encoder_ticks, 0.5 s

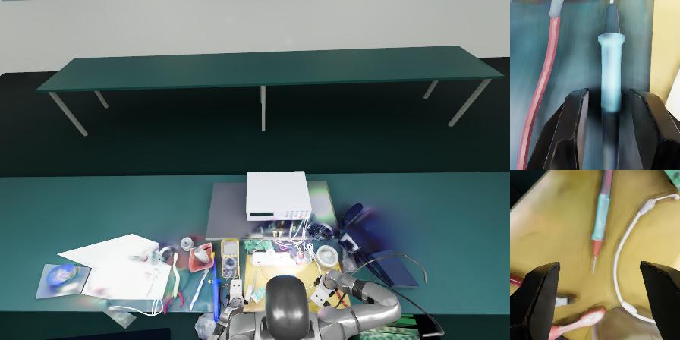R joints -57 -93 79 -36 -10 -2 51, 153 -187 105, -5 11 -99, 67 74 4, 50. L joints 20 37 -7 -34 -52 46 36, 162 183 12, 54 1 -84, 2 -100 0, 26. Camera -58 72 1180, 64 2 -76, 0 -100 -3
1403,995,2944,1643,1939,2025,2632,50,2276,2466,1973,1658,1458,2575,2454,26

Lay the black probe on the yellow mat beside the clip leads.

1402,996,2943,1645,1941,2024,2632,50,2273,2464,1974,1660,1455,2582,2455,0
